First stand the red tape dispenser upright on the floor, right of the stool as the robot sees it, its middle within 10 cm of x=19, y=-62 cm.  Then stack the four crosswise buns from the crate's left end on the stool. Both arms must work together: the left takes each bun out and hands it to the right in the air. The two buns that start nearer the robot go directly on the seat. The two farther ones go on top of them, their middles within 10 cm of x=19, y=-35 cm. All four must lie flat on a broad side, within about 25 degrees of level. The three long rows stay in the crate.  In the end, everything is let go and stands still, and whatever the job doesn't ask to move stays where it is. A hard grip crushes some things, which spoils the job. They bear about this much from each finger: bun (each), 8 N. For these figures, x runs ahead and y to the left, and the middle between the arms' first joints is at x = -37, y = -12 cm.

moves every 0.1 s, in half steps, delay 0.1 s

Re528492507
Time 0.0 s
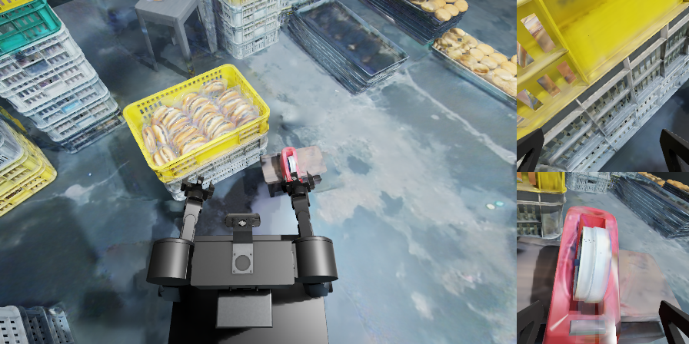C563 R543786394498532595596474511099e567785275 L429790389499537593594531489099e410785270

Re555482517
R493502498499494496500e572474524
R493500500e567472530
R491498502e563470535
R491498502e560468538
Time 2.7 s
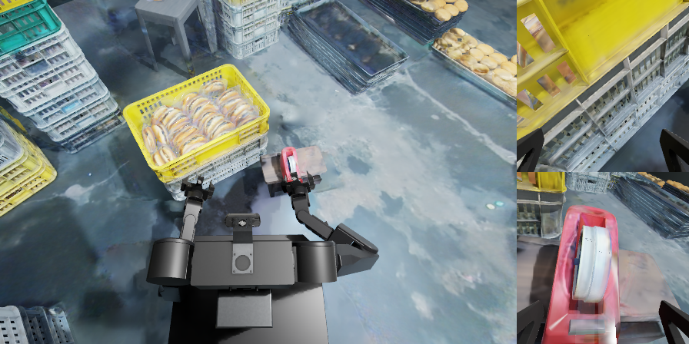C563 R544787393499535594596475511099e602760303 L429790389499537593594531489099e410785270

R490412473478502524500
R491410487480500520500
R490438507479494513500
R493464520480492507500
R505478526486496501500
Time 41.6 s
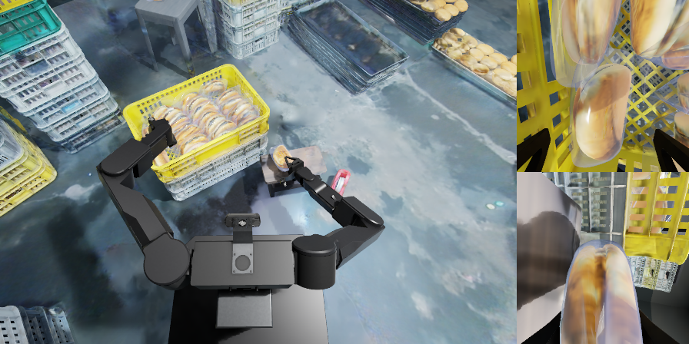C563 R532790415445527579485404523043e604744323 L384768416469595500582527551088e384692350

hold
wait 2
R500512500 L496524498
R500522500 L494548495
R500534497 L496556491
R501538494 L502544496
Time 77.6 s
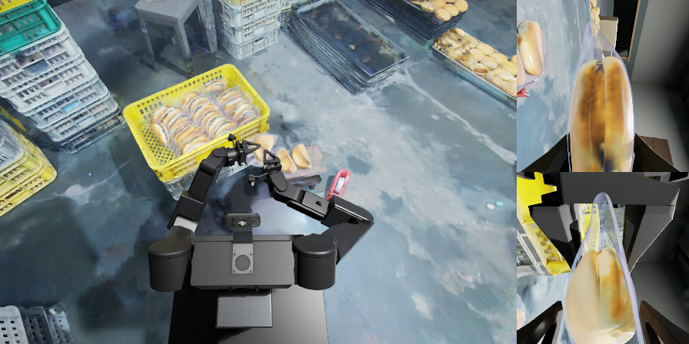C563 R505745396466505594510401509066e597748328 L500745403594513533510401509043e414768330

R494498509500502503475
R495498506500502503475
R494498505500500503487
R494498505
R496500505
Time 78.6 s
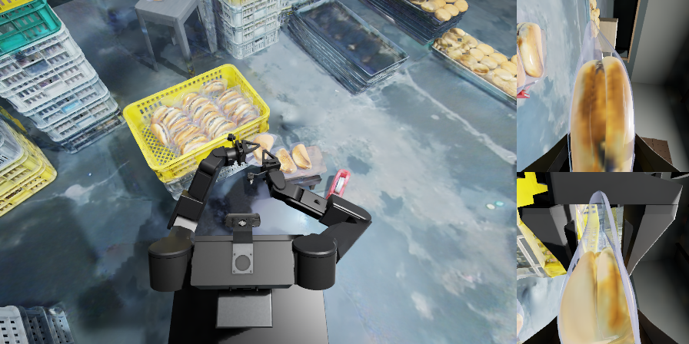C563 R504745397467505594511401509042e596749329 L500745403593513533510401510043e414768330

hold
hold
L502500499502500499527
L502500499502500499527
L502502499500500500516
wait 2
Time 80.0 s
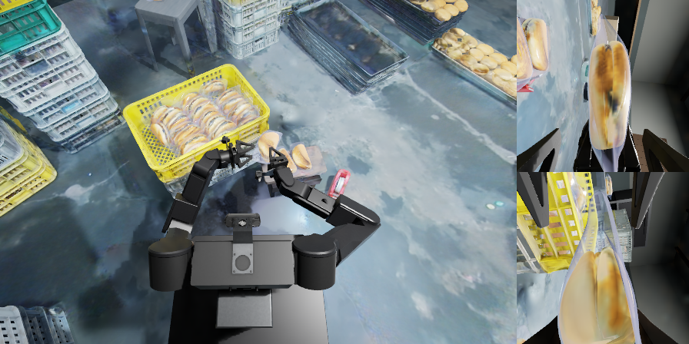C563 R515746401465505594509401509042e603744325 L491745399593514533512401510069e408768327

R542546516494486492500 L441482514501492514500e471482504
R570562528493492488500 L427474519506492518500e460474510
R558550522494500489500 L444466522508492511500
R545550517493496490500 L455472523508492514500
R542552516493486490500 L456480528504490519500
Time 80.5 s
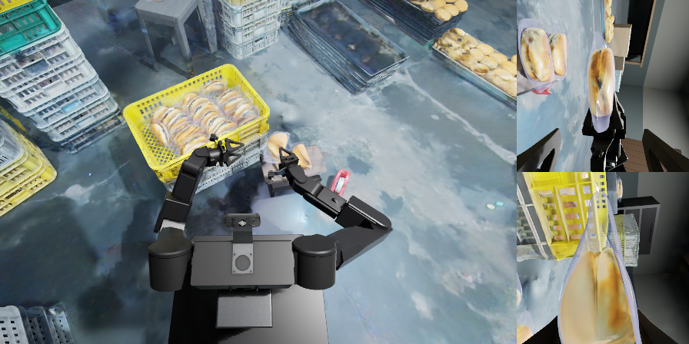C563 R521753404453508588504401511042e609739320 L481744401590525536522403513069e401764327

R566568526492488486500 L446476535505488524500
R557552520493496488500 L463476524506492515500
R551548519494496489500 L468482524503494515500
R545552517494486489500 L460490527501492522500
R565568527492490486500 L446480538503490525500
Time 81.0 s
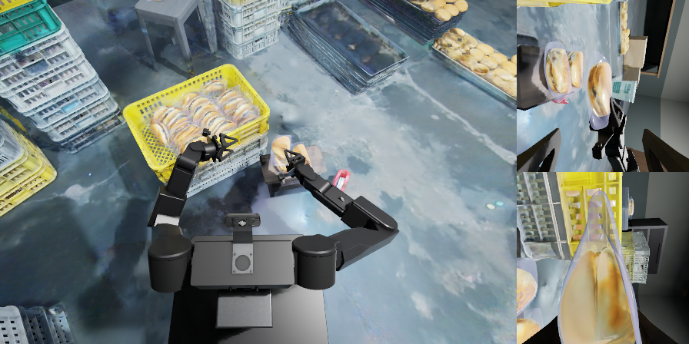C563 R529764407444515581496401515042e612736318 L473742406583537541534407514069e396758331

R557546523496498488500 L460482530503492515500
R539544523498498491500 L460494530499490516500
R521556519498492491500 L452500533498490521500
R525578527494494489500 L439488542502488526500
R511552519496496495500 L454484532502490516500
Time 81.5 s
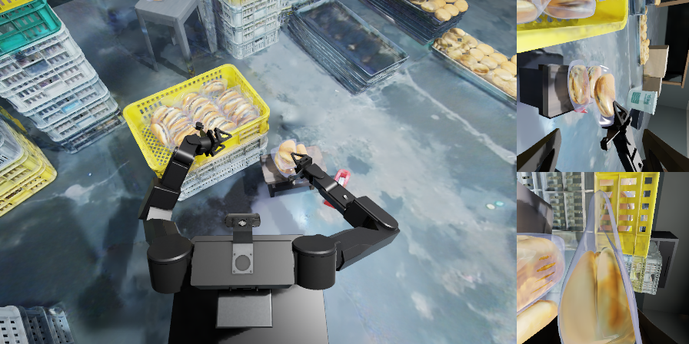C563 R539779412438523575486403519042e612736319 L463740412572551547550415516069e390748336

R506520511 L451492531500490517500
L436498537497486527500
L434492539499486523500
L432484540503488520500
L428500538499488526500
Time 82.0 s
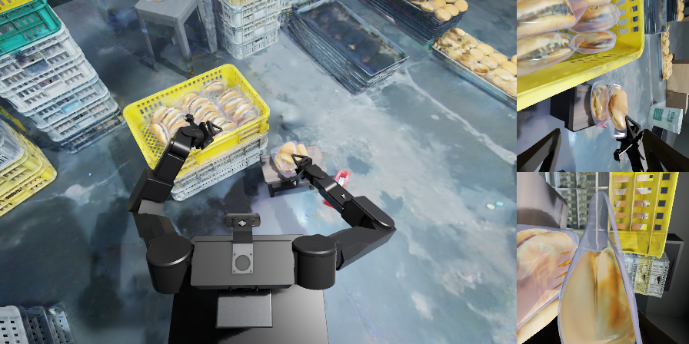C563 R540782413439524575486403519042e610738320 L454740417560561551561424520069e385738339

L424500539498486524500
L418492538501486522500e480460503
L417500536501486524500e481464501
L418506533498486521500
L412500535501484524500
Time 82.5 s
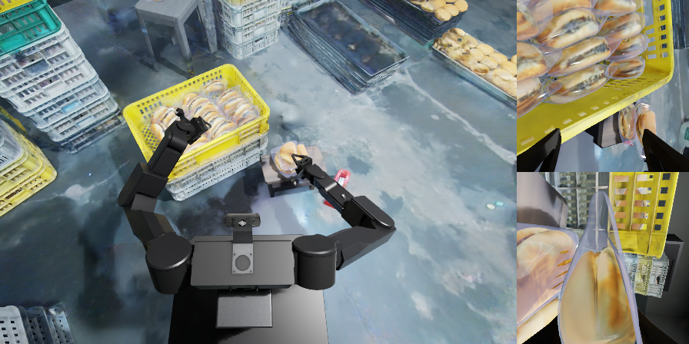C563 R540782413439524575485403519042e610738320 L439742424543572554574438525069e381729340

L407498536499484526500
L413498534498486524500
L410498536501484524500
L408500533501484524500
L408500530499486523500
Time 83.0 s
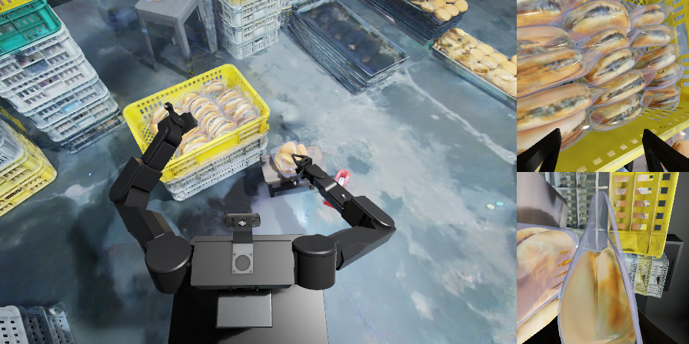C563 R540782413439524575485403519042e610738320 L421744432519580557584456533069e378719341

L407498532499484523500
L405498533499484523500
L411500531499484523500
L410510529499484523500e505490506
L414520528499486523500
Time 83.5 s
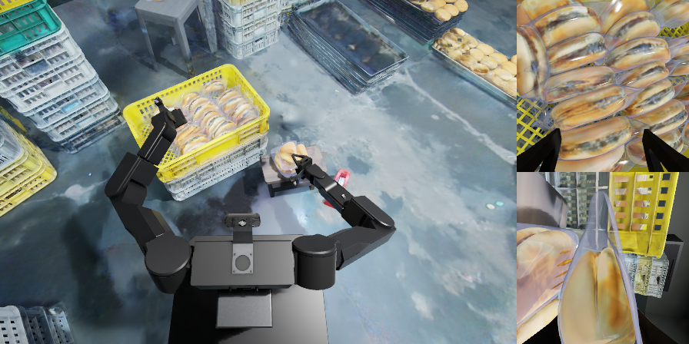C563 R540782413439524575485403519042e610738320 L403746439497581558589475539069e378714343

L420532527497484520500
L432542525497486520500
L443550524499488518500
L445548520497488517500
L460542510496490511500
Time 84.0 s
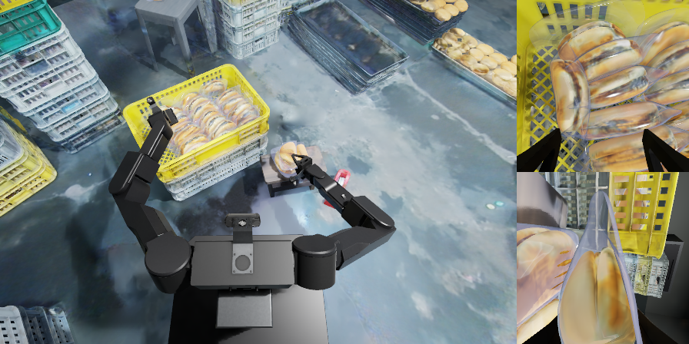C563 R540782413439524575485403519042e610738320 L390754445480579558588488546069e380715345

L465538506496492508500
L468532507499494508500
L468532507499492508500
L471530504498494507500
L475524503496494505500
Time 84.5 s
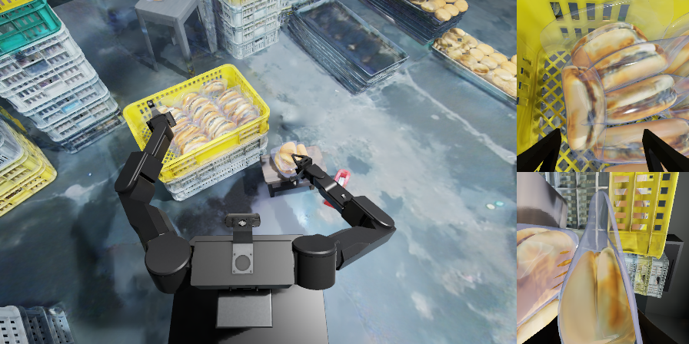C563 R540782413439524575485403519042e610738320 L384762448472578556587495550069e384717347

L477518502498494507500
L480516503499496506500
L482516503498496504500
L480518500498494504500
L480516503498496504500
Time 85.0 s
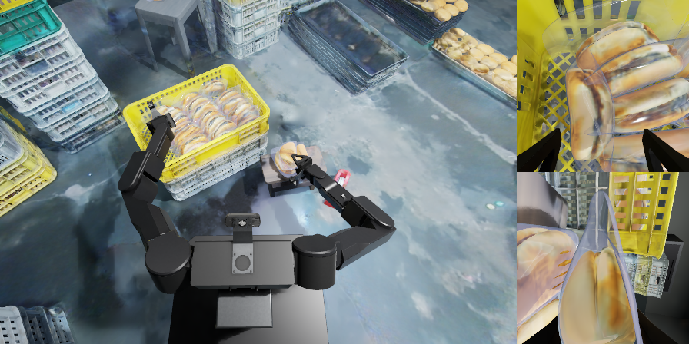C563 R540782413439524575485403519042e610738320 L381765449468577555586498552069e386718349

L484510499
L485506496
L488502497
L488502497
L489502498
L489502498
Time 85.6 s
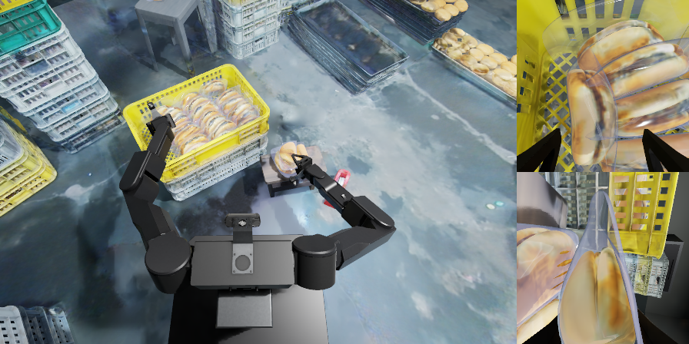C563 R540782413439524575485403519042e610738320 L380767449467577555586499552069e387718349

L492502499
L496500501
hold
hold
hold
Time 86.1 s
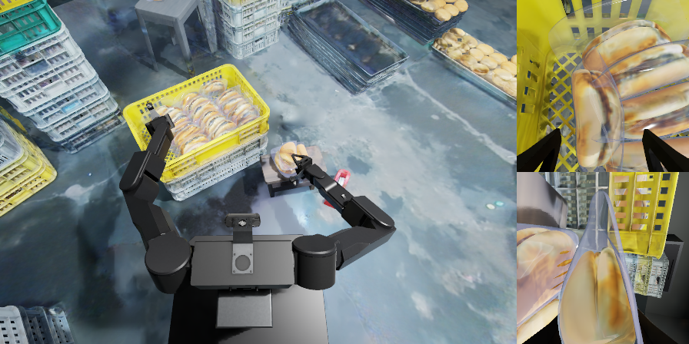C563 R540782413439524575485403519042e610738320 L379767449466577554585500553069e387718349

hold
R500510500 L500508500
R500518500 L499518498
R499530498 L499530496
R502534496 L501536494
R502530496 L504534495
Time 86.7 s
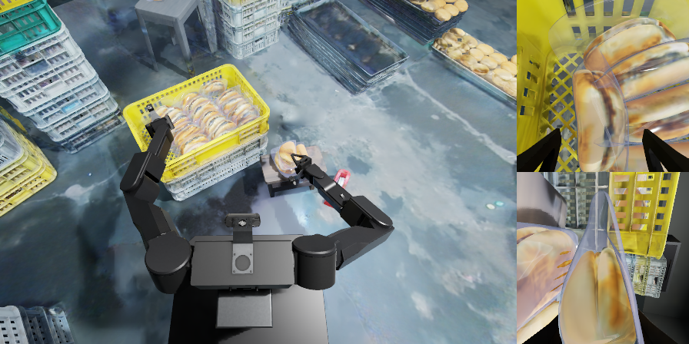C563 R539783415438522575486402517042e609739321 L378771449465576554585501552069e387720349

R504530492 L503530498
R503528490 L503530498
R501524492 L502532496
R501520492 L498532494
R501516492 L495530494
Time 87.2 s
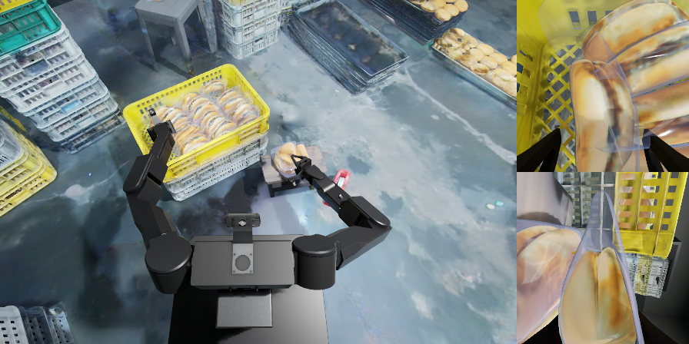C563 R539786415438522576485403517042e608740322 L378777448465576555585502552069e388723349

R501514492496500498504 L484520492
R501512492 L478512491
R498504491497500500510 L468508491
R498500491498500501508 L463508490
R504502482498500501505 L453512487500494497500
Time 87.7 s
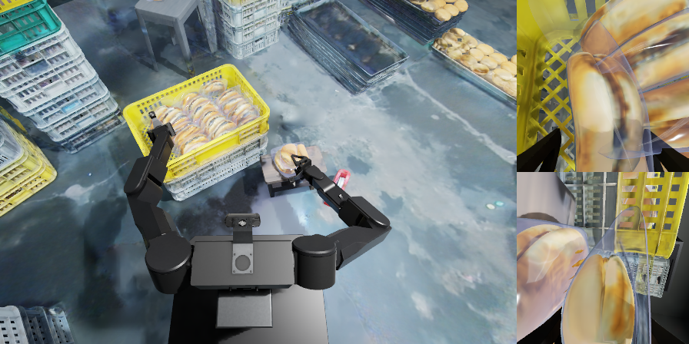C563 R540787415439523576485403518050e608741321 L376780448467576555587501550069e388724348

R506502471 L453514487500494497500
R506502461 L460520492
R512500462 L462524498
R510500463 L473518497499494498479
R507500462 L492504499499494496479
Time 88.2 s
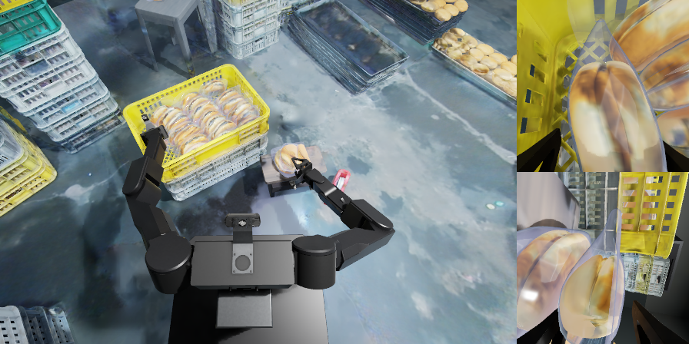C563 R540787410439523576485403518053e610740318 L366785446465576554586502552064e387724348

R508500454 L510496507502500496484
R509500451 L509494506502500496493
R508500454 L505496504
R506500461 L505494504
R505500466 L505494504
